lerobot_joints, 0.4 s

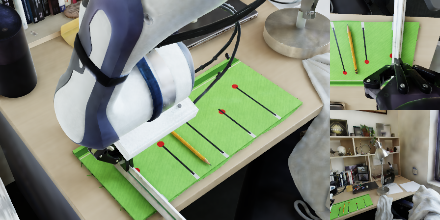R joints 39 20 5 -139 -5 159 -3, 349 343 34, 1 0 -100, -77 64 0, 5. Camera -151 173 701, 69 13 -71, 18 -98 -1
{"j1.pos": 39.0, "j2.pos": 19.8, "j3.pos": 4.9, "j4.pos": -139.2, "j5.pos": -5.2, "j6.pos": 159.1, "j7.pos": -3.3, "grip.pos": 5}

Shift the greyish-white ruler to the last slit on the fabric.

{"j1.pos": 39.0, "j2.pos": 19.8, "j3.pos": 4.9, "j4.pos": -139.2, "j5.pos": -5.2, "j6.pos": 159.1, "j7.pos": -3.3, "grip.pos": 28}
